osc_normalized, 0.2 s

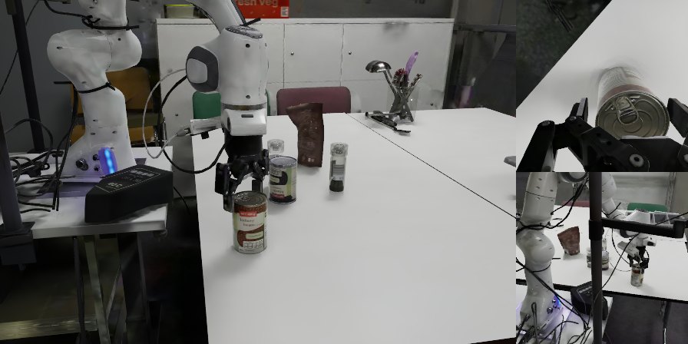R 332 -409 95, -2 0 -100, 71 71 -2, 87. Camera 246 -1190 465, 14 92 -36, 99 -15 -1

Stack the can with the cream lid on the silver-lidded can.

[0.002, -0.001, -0.001, 0.000, 0.000, 0.000, -1.00]
